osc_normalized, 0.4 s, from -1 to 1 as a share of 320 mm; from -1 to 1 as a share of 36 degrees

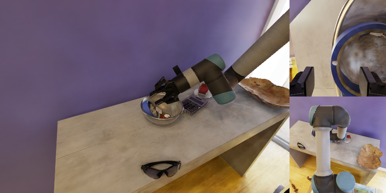R 570 474 114, 37 74 -56, -25 -50 -83, 42. Camera 138 768 477, 73 -40 -56, -49 -87 -1

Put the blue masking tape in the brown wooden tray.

[0.017, 0.026, -0.018, 0.002, 0.000, -0.030, 0.25]
